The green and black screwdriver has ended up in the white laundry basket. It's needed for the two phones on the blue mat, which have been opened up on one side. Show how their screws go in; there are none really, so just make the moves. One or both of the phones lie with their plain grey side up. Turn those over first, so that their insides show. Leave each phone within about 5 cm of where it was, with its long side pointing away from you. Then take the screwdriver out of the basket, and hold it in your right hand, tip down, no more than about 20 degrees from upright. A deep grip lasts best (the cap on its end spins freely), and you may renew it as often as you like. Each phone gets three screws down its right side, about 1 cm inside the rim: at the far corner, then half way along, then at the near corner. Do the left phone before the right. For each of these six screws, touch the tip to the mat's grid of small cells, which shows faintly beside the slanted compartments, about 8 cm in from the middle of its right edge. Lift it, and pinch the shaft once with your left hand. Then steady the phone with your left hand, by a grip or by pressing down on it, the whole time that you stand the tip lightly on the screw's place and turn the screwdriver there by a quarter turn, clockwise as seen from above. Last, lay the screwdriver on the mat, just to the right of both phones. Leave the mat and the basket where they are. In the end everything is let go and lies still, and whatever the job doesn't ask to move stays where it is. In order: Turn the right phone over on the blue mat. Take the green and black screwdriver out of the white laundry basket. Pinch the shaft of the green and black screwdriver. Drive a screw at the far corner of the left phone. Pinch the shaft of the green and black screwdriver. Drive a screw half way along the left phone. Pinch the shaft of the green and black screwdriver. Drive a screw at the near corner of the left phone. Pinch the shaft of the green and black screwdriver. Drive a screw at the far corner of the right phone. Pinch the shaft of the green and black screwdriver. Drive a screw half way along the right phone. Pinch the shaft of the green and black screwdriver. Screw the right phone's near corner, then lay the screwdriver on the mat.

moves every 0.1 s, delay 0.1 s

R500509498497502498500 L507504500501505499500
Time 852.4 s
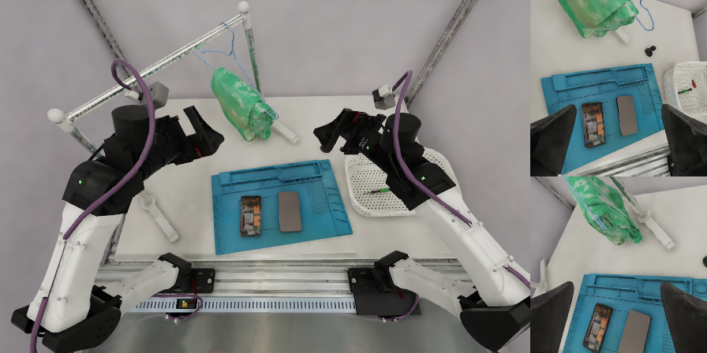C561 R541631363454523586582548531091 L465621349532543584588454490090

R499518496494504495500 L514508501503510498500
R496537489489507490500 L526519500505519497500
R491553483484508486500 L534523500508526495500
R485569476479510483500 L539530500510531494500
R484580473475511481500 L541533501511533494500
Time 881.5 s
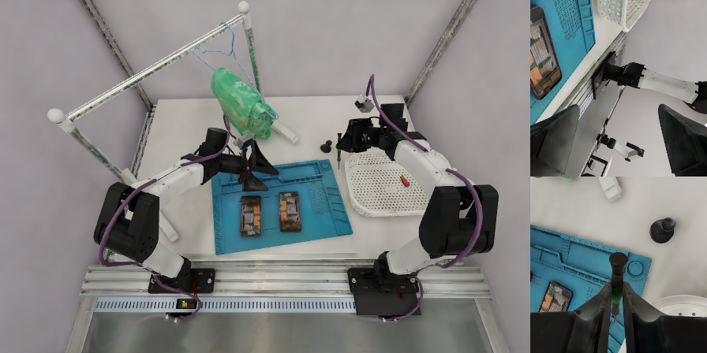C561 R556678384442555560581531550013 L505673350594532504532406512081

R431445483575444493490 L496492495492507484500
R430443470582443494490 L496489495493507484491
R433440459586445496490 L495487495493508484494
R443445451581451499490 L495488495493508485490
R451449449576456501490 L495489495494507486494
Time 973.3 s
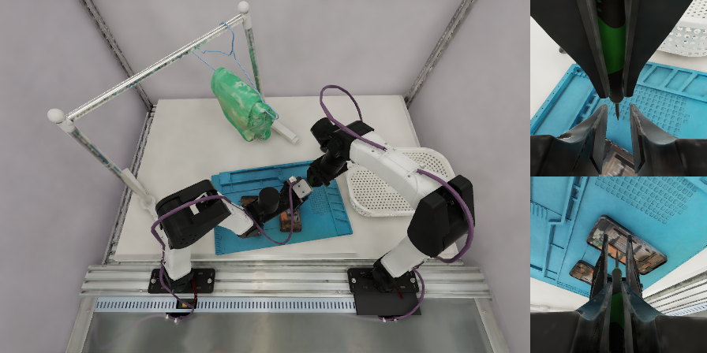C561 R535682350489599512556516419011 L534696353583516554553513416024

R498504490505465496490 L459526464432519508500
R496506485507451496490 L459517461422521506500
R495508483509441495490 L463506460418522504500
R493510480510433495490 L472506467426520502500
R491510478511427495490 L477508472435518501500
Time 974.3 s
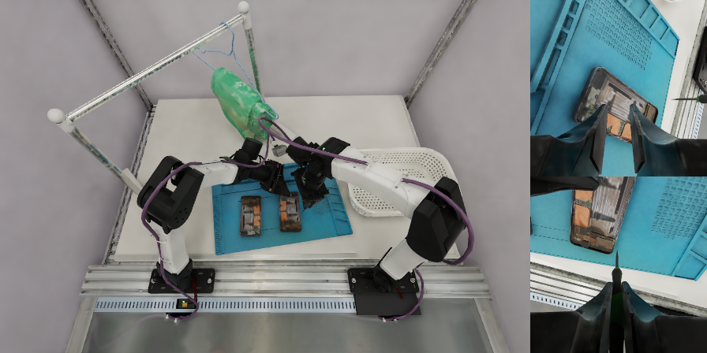C561 R529688332487599508590509543011 L519702353587549498537432437024

R487507483509445501490 L498496496495502498500
R488512488507458503490 L498497496495502498500
R486514492507468504490 L498498495495502498500
R490513497504482505490 L497499494495502498500
R493510499502492504490 L497499494495502499500
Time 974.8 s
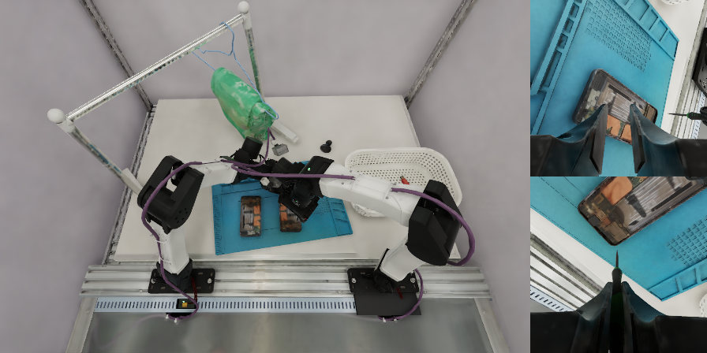C561 R527693325487599505558504581011 L519702354587548498536432437024

R494505501502497505490 L497499495495502499500
R495502502501498504490 L498500495496501500500
R495501502501498504490 L500500497
R495499502501498504490 L500501498
R494499502501498504490
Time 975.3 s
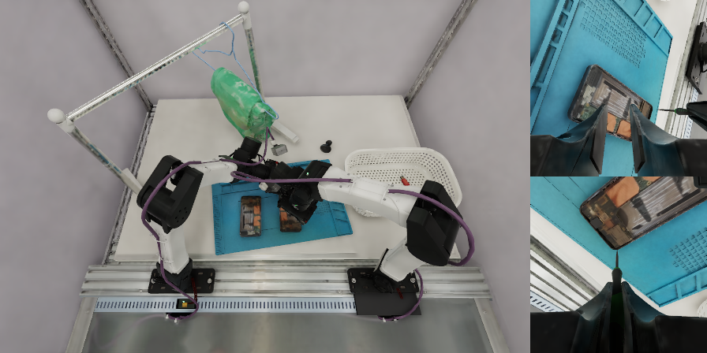C561 R527695325487599505557504582011 L518701352588547495535429439024

R494499502501498504490
R495499501501498504490
R497499500501498503490
hold
R499498500
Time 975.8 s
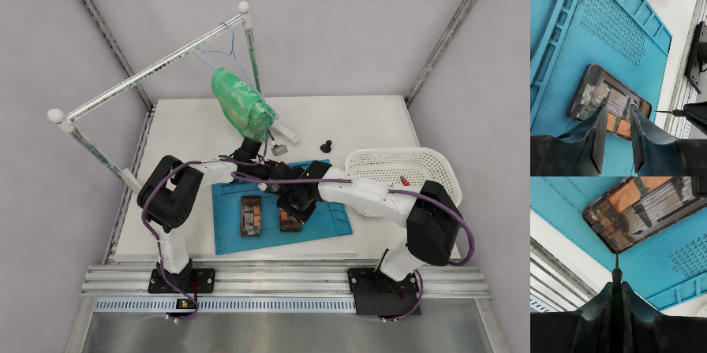C561 R526695325484599505556504583011 L518701352588548495535429439024

R499498500
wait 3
L500508499498500501500
L500516498496500502500
L499520497495500503500
L498519498496500503500
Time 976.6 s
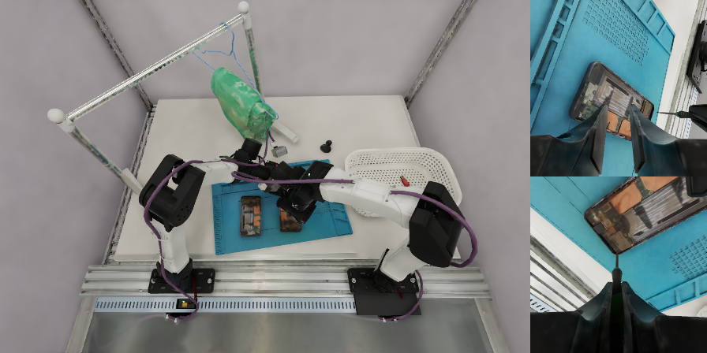C561 R525695325483598506555505583011 L518706352587549493537427442024

L499513499497500502500
L499510499
R501505499498500498490 L498510500498500501500
R502511499497500496490 L498512499
R502515498496500495490 L498512499
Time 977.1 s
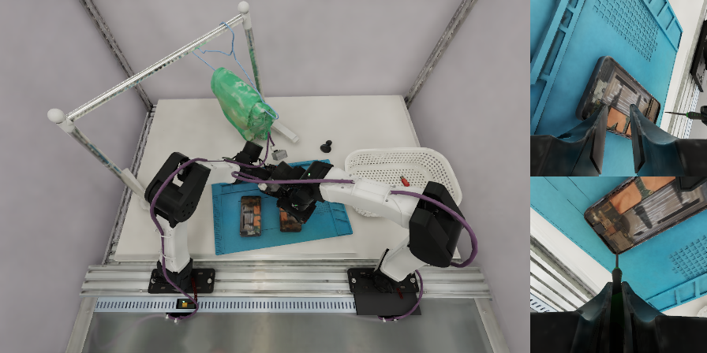C561 R525695325483598506555505583011 L518708351587549491537425445024

R503518498495500494490 L498512499
R503519498495500493490 L498512499500499503500
R503518497495500494490 L498512499500499503500
R503514498496500495490 L498512499500499503500
R502511498497500496490 L497511500500499504500
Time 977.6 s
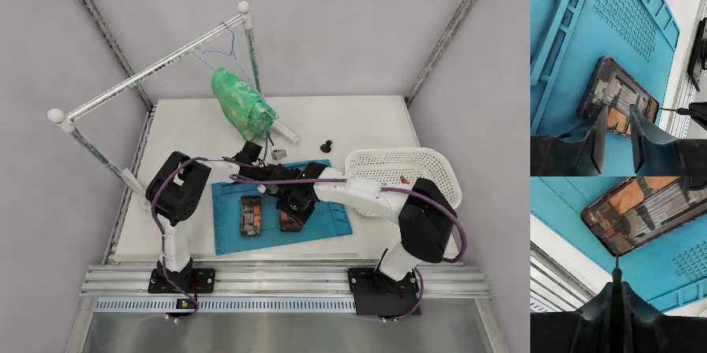C561 R526698325487599503556505583011 L518708351587548490536424446023

R502509499498500497490 L497511500501499504500
R502508499498500497490 L497511500501499504500
R502508499498500497490 L497512500501499504500
R502508499498500497490 L497512500501499504500
R504507500500522495490 L497512500501499504500
R507507502502544492490 L497512500501499504500
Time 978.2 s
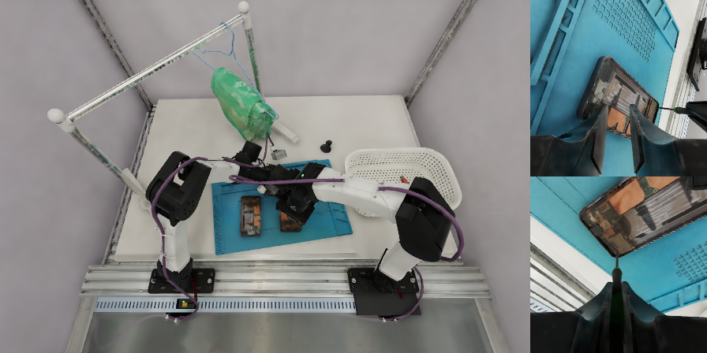C561 R526699325488599502557505582011 L518708351587548490535424446023

R509507500503567490490 L497512500501499504500
R510506498503582488490 L497512500502499504500
R510506498503587489490 L497513500502500504500
R510506498504588490490 L496513500502500504500
R510506499505586490490 L497513500502500504500
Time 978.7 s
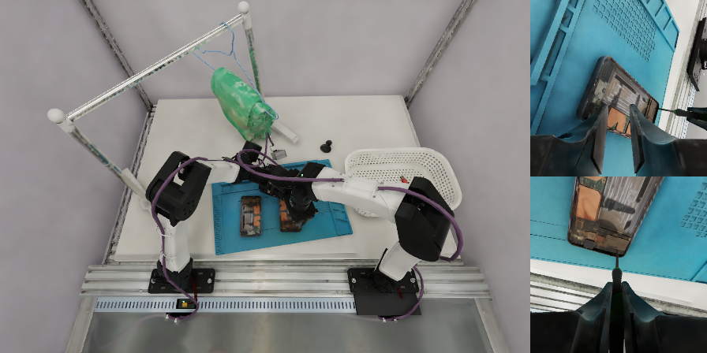C561 R526699324499599510599499515011 L518708351587548490535424446023

R511506499505586491490 L497513500502500504500
R512506499504578491490 L496513500502500504500
R512506499503570491490 L496513500503500504500
R510495500504542496490 L496514500503500504500
R509483501506518501490 L496514500503500504500
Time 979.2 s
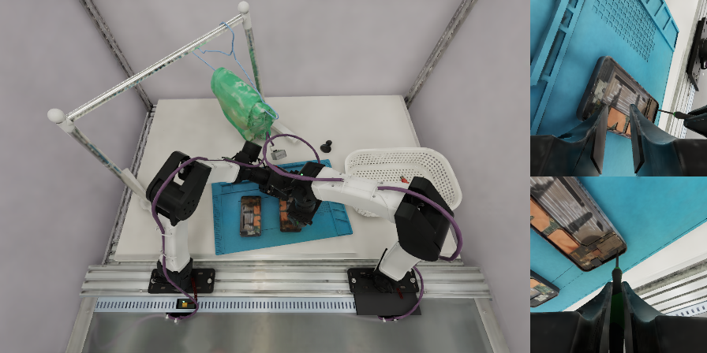C561 R525699323510599507577497437011 L518708351587547490535424446023

R507466504510505507490 L497500502506500502500
R505450507515501513490 L498486504510499500500
R502448522532488513490 L497464506516499498500
R502457535547475509490 L496443508522498496500
R505474541558470500490 L483435503526497498500
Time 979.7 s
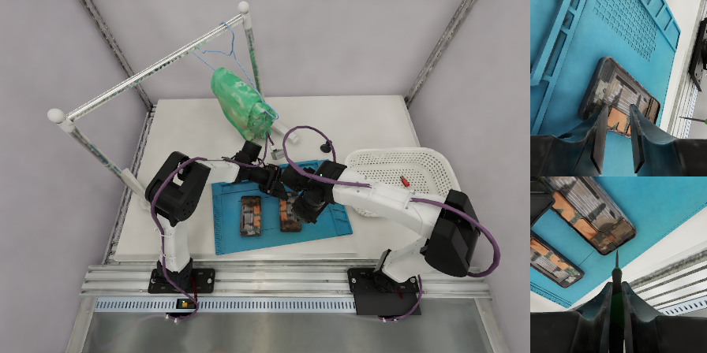C561 R526686325495596527579521442011 L517705353587548494536428441023

R503480546564470495490 L469437496527495501500
R503479548567478492490 L448451484526492507505
R502473549569484493490 L433462478525489512505
R504471546567495496490 L424464476526486515511
R506469543564503499490 L422462474529486516508
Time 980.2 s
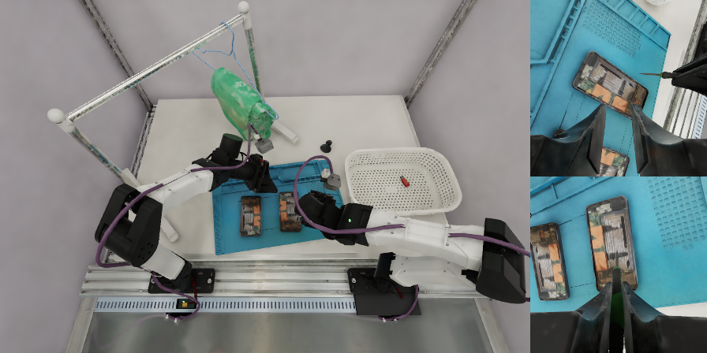C561 R530691333481561577595532498011 L502682348585550518544452424030

R506469538556511503490 L427464476530485516514
R507471533551516507490 L431470478529485516509
R509482527542518506490 L446479486526484514514
R514494521535519505490 L458486494524484512509
R516504515527516502490 L475497498518487508514
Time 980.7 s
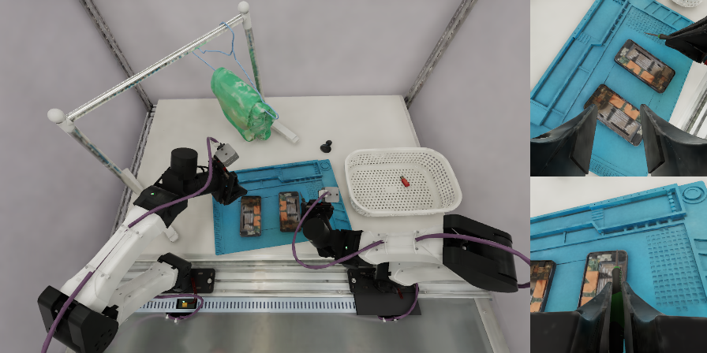C561 R530694341485524596597523509011 L480665342573544552562490422051

R517512510520514498490 L487502500513491506509
R516510506514511498490 L496504498507496503506
R513504504509508499490 L500501499505499501500
R506487504507507506490 L499498500504499500500
R501479504506506509490 L499497500504500499500
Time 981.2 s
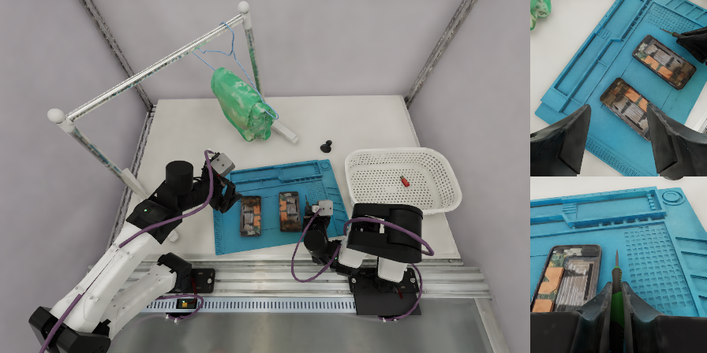C561 R535704342493514599599510506011 L478666340568545558566498425059

R502483504505505508490 L499497500504500499500
R502485503504505506490 L499497500504500499500
R501486503503504506490 L500497499504500499500
R503488502503504505490 L500497500504500499500
R502490502503504504490 L499497500504500499500
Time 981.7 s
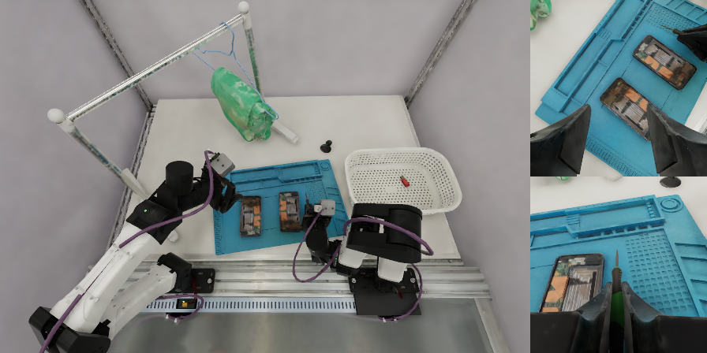C561 R535701342494511599599514504011 L478666340568544559566499425059

R501493502502503503490 L499497501503500499500
R500497501 L499498501
hold
R498499500
R497499500
